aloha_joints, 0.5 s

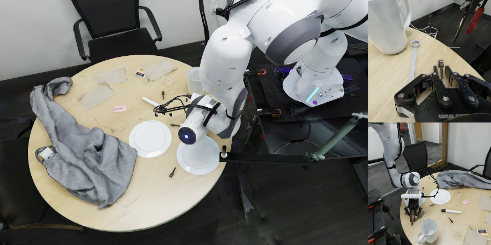R joints 24 61 -13 -119 -27 134 -13, 312 -70 15, -48 -63 -61, -80 60 1, 24. Camera 546 524 925, -9 -53 -85, -99 16 0
[0.421, 1.067, -0.224, -2.085, -0.473, 2.343, -0.234, 0.27]

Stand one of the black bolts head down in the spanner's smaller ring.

[0.421, 1.057, -0.224, -2.094, -0.475, 2.344, -0.229, 0.27]
